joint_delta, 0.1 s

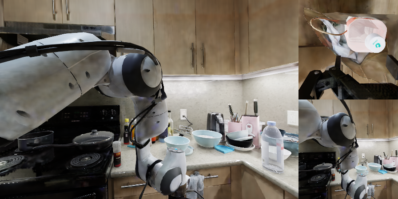R joints -21 52 1 -114 4 169 -50, 521 -196 -171, 1 0 -100, -45 89 0, 75. Camera 2 -290 396, 93 37 -1, 37 -93 -3

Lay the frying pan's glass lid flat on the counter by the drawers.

R500354498416495434506500
